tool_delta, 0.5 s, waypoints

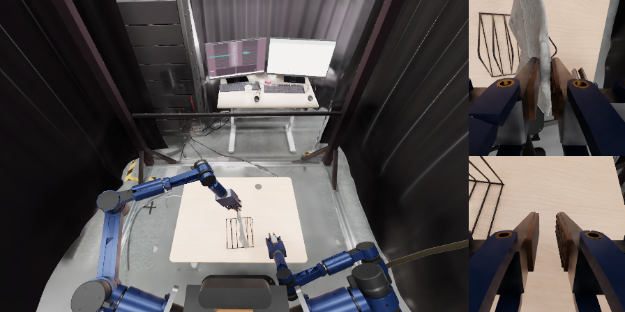R 181 1179 451, 1 66 75, 99 -11 9, 15. L -5 992 520, 36 93 9, 93 -36 3, 9. Camera 1304, -2 75 67, 100 2 0

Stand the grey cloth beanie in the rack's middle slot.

R500500500500500500501 L498489519507500500491
